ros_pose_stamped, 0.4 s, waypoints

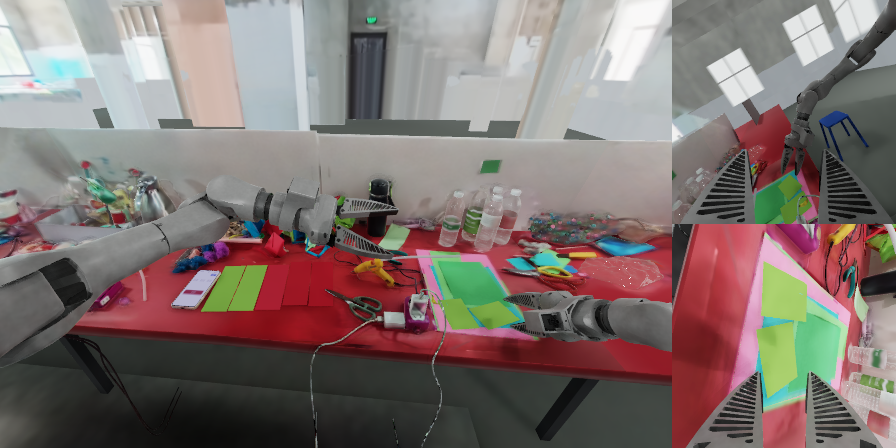R 552 -440 49, 70 10 -70, 70 10 71, 58. L 507 -77 329, -14 -98 -16, -85 20 -48, 92. Base. Camera 43 26 612, 87 1 -50, 0 -100 -1
right_pose: {position: {x: 0.5523, y: -0.4400, z: 0.0490}, orientation: {x: 0.605, y: 0.697, z: 0.290, w: 0.253}}
right_gripper: {position: 0.0583}
left_pose: {position: {x: 0.5066, y: -0.0775, z: 0.3287}, orientation: {x: 0.338, y: -0.684, z: 0.534, w: 0.365}}
left_gripper: {position: 0.0921}
base: {forward: 0.0000, left: 0.0000, turn_left: 0.000}

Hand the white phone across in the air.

right_pose: {position: {x: 0.5375, y: -0.4446, z: 0.0677}, orientation: {x: 0.606, y: 0.696, z: 0.289, w: 0.255}}
right_gripper: {position: 0.0596}
left_pose: {position: {x: 0.5064, y: -0.0775, z: 0.3289}, orientation: {x: 0.338, y: -0.684, z: 0.533, w: 0.365}}
left_gripper: {position: 0.0927}
base: {forward: -0.0001, left: 0.0000, turn_left: 0.000}
